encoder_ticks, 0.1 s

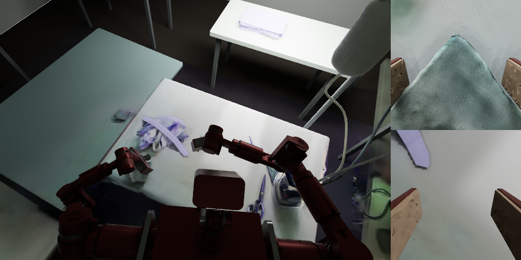R joints 4 107 15 -64 -118 -91 -124, 458 20 151, 17 12 -98, 34 -94 -6, 53. L joints 29 57 -33 -109 -52 90 -15, 387 322 29, 18 -18 -97, -71 -70 0, 74. Camera -9 51 1142, 50 2 -87, 7 -100 2
2096,3260,2219,1325,707,1009,639,53,2373,2696,1673,806,1461,3075,1882,74

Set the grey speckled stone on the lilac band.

2096,3260,2219,1325,707,1009,639,54,2389,2674,1665,787,1459,3072,1882,74
